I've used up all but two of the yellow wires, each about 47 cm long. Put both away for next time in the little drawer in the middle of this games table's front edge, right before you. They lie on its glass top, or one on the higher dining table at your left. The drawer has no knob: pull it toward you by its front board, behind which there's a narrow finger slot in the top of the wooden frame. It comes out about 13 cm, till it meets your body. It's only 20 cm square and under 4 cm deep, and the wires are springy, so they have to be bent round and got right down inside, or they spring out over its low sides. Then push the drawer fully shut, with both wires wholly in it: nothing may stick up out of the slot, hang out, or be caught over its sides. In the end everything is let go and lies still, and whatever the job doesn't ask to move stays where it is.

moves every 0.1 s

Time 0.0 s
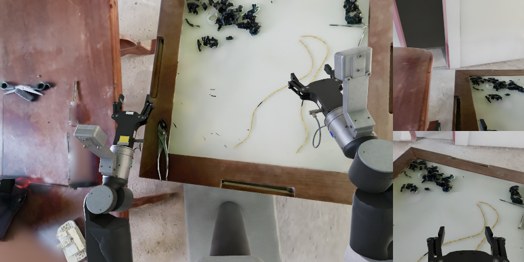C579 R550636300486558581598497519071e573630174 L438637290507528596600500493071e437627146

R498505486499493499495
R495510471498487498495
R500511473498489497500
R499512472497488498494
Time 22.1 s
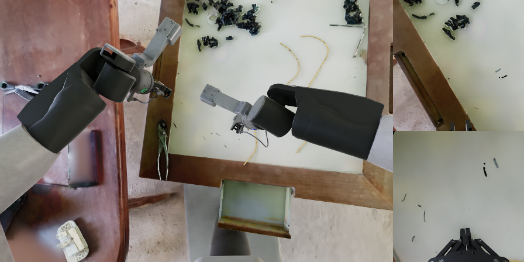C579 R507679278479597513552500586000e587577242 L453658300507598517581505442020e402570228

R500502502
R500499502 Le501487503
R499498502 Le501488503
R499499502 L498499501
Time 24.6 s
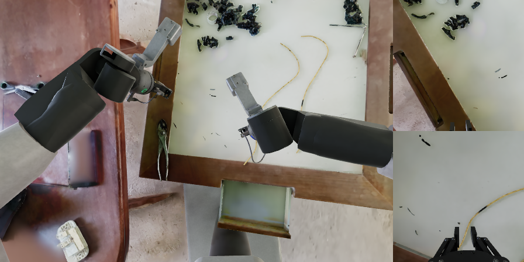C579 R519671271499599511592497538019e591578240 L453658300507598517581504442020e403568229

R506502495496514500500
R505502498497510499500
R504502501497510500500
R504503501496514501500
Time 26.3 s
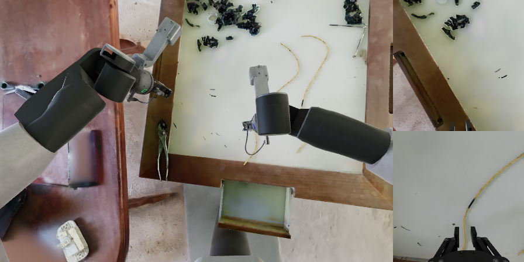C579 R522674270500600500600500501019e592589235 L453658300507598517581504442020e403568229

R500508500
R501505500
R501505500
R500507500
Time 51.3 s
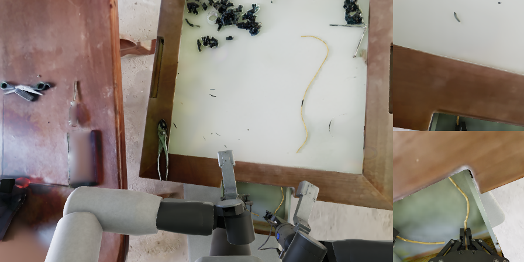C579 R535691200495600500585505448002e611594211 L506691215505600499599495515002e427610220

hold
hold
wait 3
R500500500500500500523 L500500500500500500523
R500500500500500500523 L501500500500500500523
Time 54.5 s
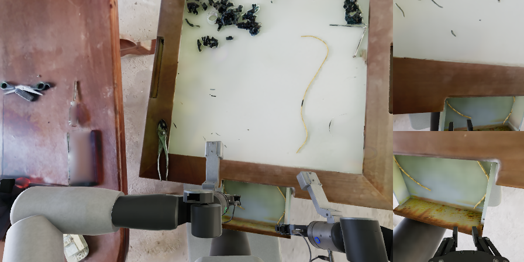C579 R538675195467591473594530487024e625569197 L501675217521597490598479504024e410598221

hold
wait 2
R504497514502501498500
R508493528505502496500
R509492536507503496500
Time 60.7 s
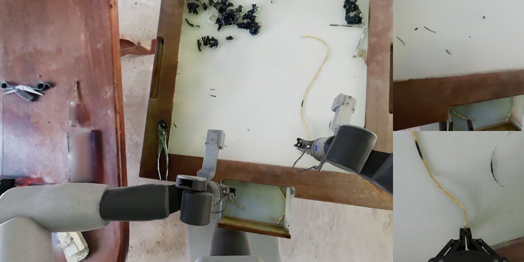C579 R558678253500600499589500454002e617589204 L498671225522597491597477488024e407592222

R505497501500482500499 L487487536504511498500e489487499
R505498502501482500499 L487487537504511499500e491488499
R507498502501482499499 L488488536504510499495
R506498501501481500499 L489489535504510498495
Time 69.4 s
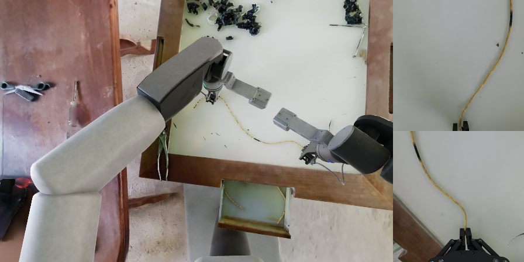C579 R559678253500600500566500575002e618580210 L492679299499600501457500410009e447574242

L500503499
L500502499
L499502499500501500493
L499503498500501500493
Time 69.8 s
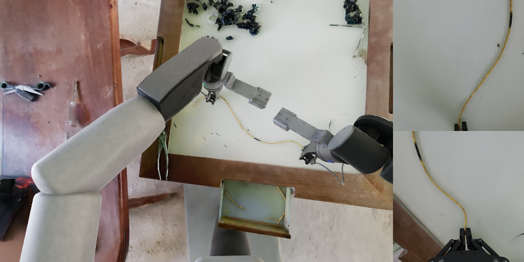C579 R559678253500600500566500575002e618580210 L492680299500600501457500410005e447575242

L499502499
L499502499
L499502499
L500502499
L500502499
L499502499
L499502499
L499502499
R501492498500504502499 L498489495499493498496
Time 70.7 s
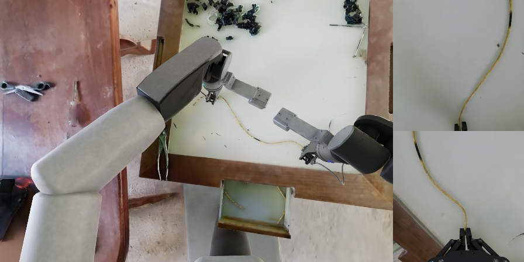C579 R558677253500600500567501574002e618579210 L492679299500600500459500409004e445574242

R502483497500507504499 L497476490499487496496
R504482494501509504499 L497473488500483495496
R504486491501510504499 L499480484499483496496
R504490487500510504499 L499487479498483496496
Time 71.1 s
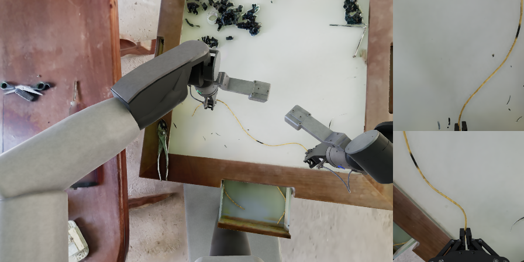C579 R559671250493600501576505565002e622575204 L490672292505600499482500402004e434569242

R504491488499509503499e508483487 L500489479499482496496e469504493
R503495488499509503499e506485489 L499492479499482496496e470510491
R503497491500510503499 L501497477498482495496
R503499489499510503499 L501499476497482495496
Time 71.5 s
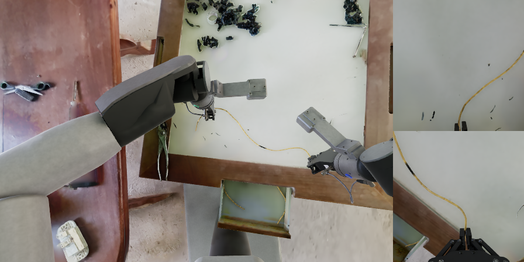C579 R560669246488599501584509554002e624570199 L489670284510599499509498400004e423573238

R502500487499509503499 L501499476497482496496
R502500487499509503499 L502499476497482496496
R501500487498510503499 L502500476496482496496
R501501488498510503499 L503500476496482495496e484520485
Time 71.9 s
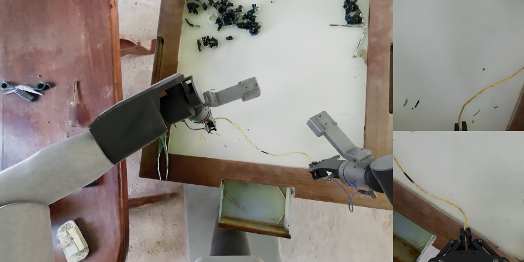C579 R560669241483599502590514541002e626567194 L489670275516599498535493407004e415582232

R500501488498509504499 L503500476496482495496e485505490
R500501487498509504499 L501499477497483497496
R499500487498510504499 L499500478497483498496
R499500487498510503499 L502500476496483497496e488513486
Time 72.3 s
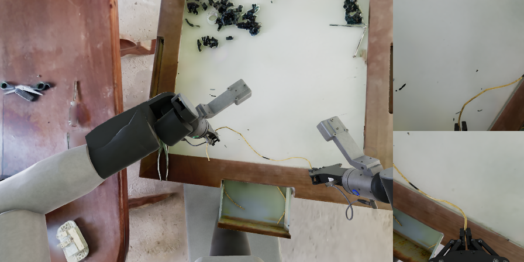C579 R559669237478597503594520529002e627564190 L490670265521598498558486420004e409586228

R499500487497509503499 L502500476495483497496e488506489
R498501487497509504499 L503499478495483497496
R497501488498510504499 L503499478495482497496
R497501487497510503499 L503500477495482497496
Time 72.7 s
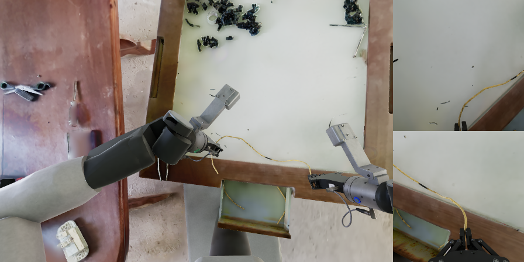C579 R558669233473596503595526515002e627561187 L492669256526596497576477439004e405588223

R496500487497509503499 L503500477495483497496e489497493
R495500488497509504499 L504500476495483497496e491499493
R493500487497509504499 L505500477495483498496
R490500488496509504499 L510500475494483498496
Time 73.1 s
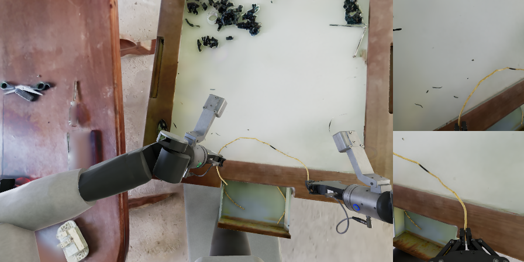C579 R555669229468595504595532501002e627559185 L494669247531595497588470462004e402589220

R487500488496509504499 L513500474493484497496
R487501488496509504499 L514499476492484497496
R486501485495508504499 L513500478492483498497e502519488
R487501484494508503499 L514499480491484498497e504521488
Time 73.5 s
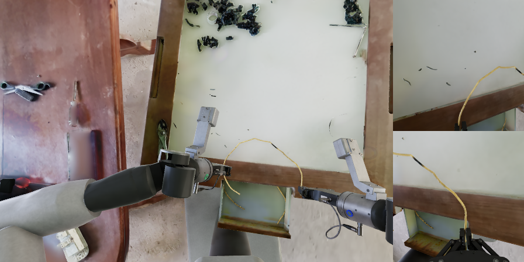C579 R550669224464593503592536487002e627559185 L499669238535594495593465488004e402594217

R486500485493508503499 L516499477490484497497
R487500484493507503499 L513499480490485499497
R488500484493507502499 L512499478490485500497
R487500475491504502499 L512499473491490501497e508519490
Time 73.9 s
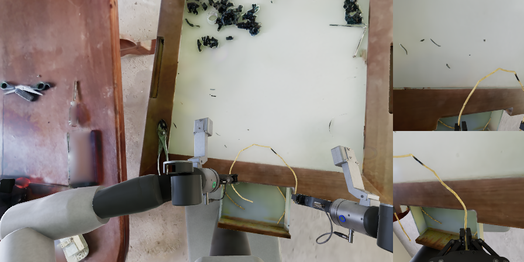C579 R545669218461592498589538474002e627560185 L503669230537592490592464513004e404600214

R485500468489501503499 L511500465491495501497e509521487
R491500478493500502499 L508499476494498500497
R492500477493498503499 L505501478495500500497
R490500469491497504499 L504502475495501500497
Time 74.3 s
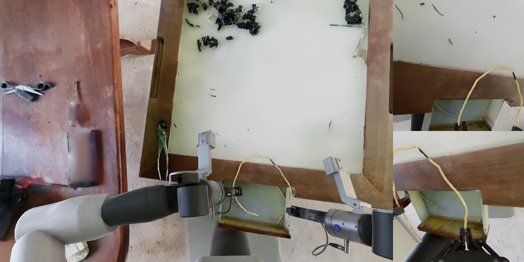C579 R541668208457589487588538470002e627561186 L506670220537591483592466519004e406606210

R490501469491498504499 L505503473495501500497
R490501468490498503499 L503503472494502501497
R490500464489497503499 L502504470492502501497
R492500468491498503499 L503503473493501500497
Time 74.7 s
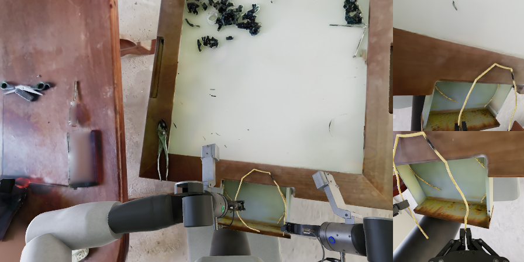C579 R538668197454585475587538468002e627563187 L507671210535590475593469519004e408609207

R494501471492499503499 L502503476494501500497
R495501472493499502499 L500502479495501500497
R497501475494498501499 L500502481495501500497
R497500480495499501499 L500501485496501500497
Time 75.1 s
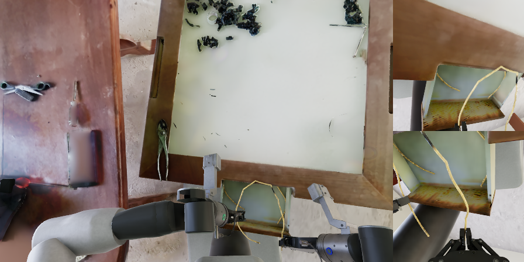C579 R536669185452581466586537466002e627564188 L507673201535588468593470521004e408613203

R497500485497499501499 L500501489
R498503489 L500503493498501500497
R499504492 L499506495
R499505494 L499508496
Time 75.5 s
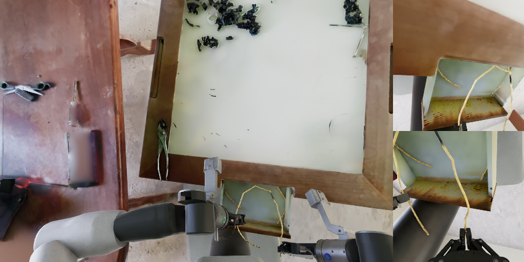C579 R535670182452580465586537466002e627565188 L507674198535587466593471520004e408614201

R500506495500500499499 L500508495
R500506494 L499508496499500501497
R499505493500500499499 L499508496
R499504495 L500505497
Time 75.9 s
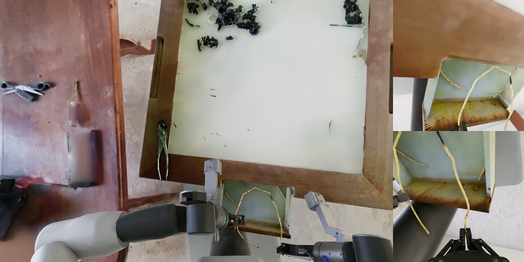C579 R535672180453581466587536466002e627566189 L507677197534587465594471521004e409614200

R500501497 L500503498
hold
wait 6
R499504513503501497499 L501504511503500501497
R498508525506501494499 L501508522506499503497
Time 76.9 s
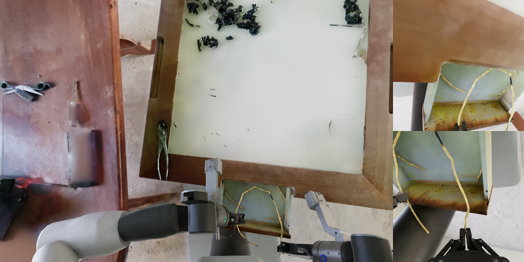C579 R536673182456584468588534466002e626568190 L507678199533588467594472520004e409615201

R496508532507501493499 L501508528508499504497
R496507532507502492499 L500508528508499505497
R497509531508504491499 L500507526508499505497
R496510528508505491499 L500506525508499505497
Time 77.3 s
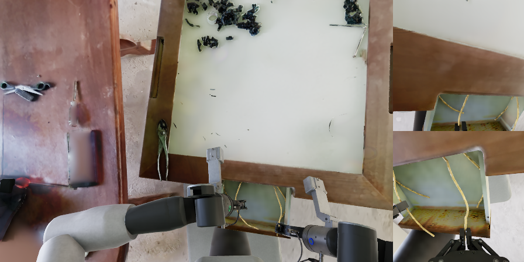C579 R536677193465591477590526466002e625573194 L507681208529593477595475518004e413615204

R496514520509507490499 L499507519508500506497
R496516515509508489499 L499509513509500507497
R495510502504504494499 L500506505505500505497e507495514
R495509499503504495499e492522503 L500507501504500505497e509494516
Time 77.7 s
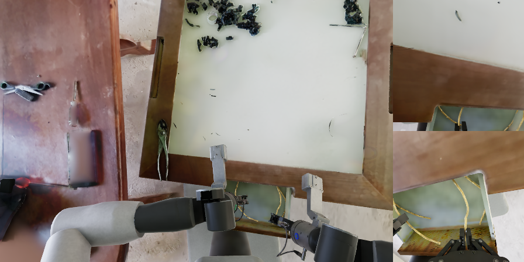C579 R535683200477597491590517459002e621582200 L507685214520597487597482516004e417615208

R500513500504506492499e490526502 L498509505506500507497
R497513496503506492499 L499510501505500507497
R497507496501503496499 L500505500503500504497
R497506497501502497499 L499504500502500504497e507492514
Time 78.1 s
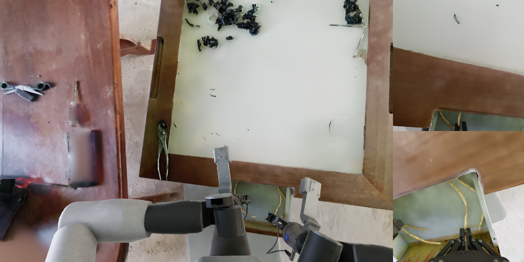C579 R535686200486599497588511454002e617590201 L507688214513599493598488516004e421614212

R500507500501503496499 L498506501503500504497e508490517
R498508498501504496499 L499506503504500504497
R499508500502504495499 L499506502504500504497
R499508498501503495499 L499506501503500505497
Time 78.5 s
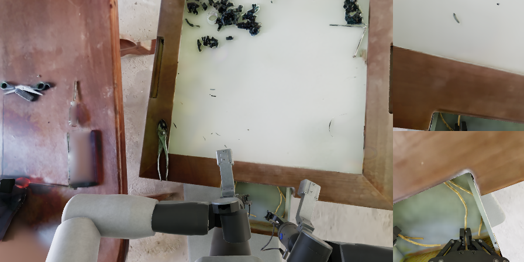C579 R535689200493600500586506449002e614595203 L506690215507600498599493515004e425612216

R498506499501502497499 L499505500502500504497e511492514
R499503499 L500502501e506491512
L499500503
hold
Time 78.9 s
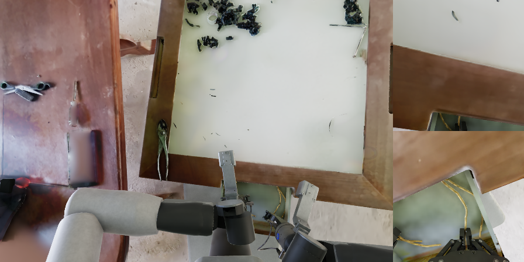C579 R535690200495600500586505448002e613597203 L506691215505600499599495515004e427611219

hold
hold
R500501500500500500523 L499500501500499500521
R500501500500500500523 L500500501500499500521
R500500500500500500518 L500500500500500500517
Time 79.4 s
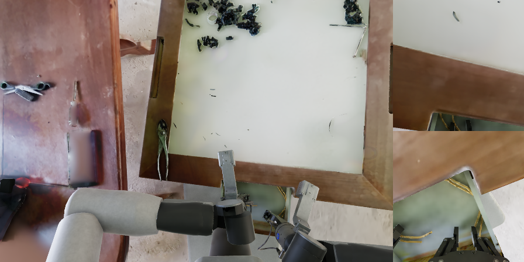C579 R535691200495600500585505448023e613597203 L506691215505600499599495515021e427611219

hold
hold
hold
hold
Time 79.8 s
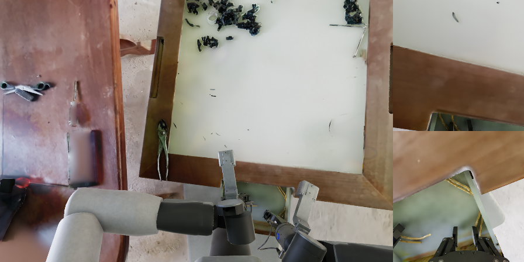C579 R535691200495600500585505448024e613597203 L506691215505600499599495515023e427611219

R499499497500494500500 L499499500
R498498493500488500500 L499498500
R498496492501486500500 L498496500
R498495492501486500500 L499495499e500491510
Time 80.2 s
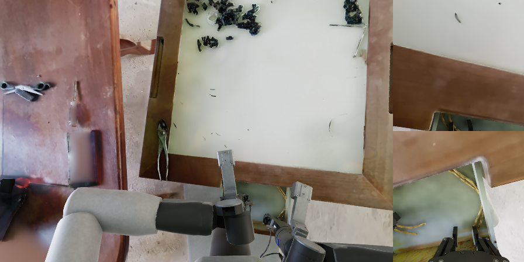C579 R535690197495600500593505463024e613597204 L505691215504600499599496515023e426610219

R499494493500488500500 L499493500e500488512
R501492496500490500500 L499491503
R504492498499493499500 L497490502
R506492499498495498500 L494491501
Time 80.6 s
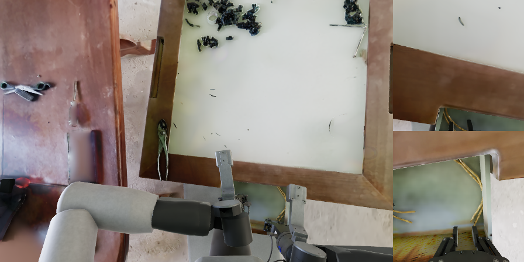C579 R536687195496600498597503475024e613595205 L504688215504600499599496515023e425606222

R505490500493495498500e501488512 L495489501500501498500
R504487500490495499500e501486515 L498486501500502496500e489488506
R503485507491495504500 L499484502499504495500e487486506
R502485506490495509500 L498484503499505494500
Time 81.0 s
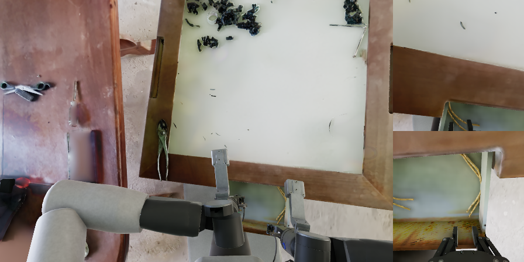C579 R537682193494598482598503483024e616588207 L502683215509600497599491511023e420602224

R504486508492497513500 L499484504498504493500
R505486508495498515500 L499484504497504493500
R509486506497498515500 L499483505497504493500
R508485505499498516500 L498482505497505492500
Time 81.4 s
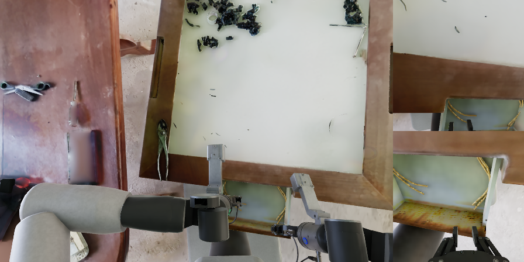C579 R537677194475593474597522487024e623576200 L501678215517598492598484506023e414599223

R508491505500500509500 L499488504499503494500
R507498504 L500495503e494502495
R501500502 L502498500e500504496
L502498499
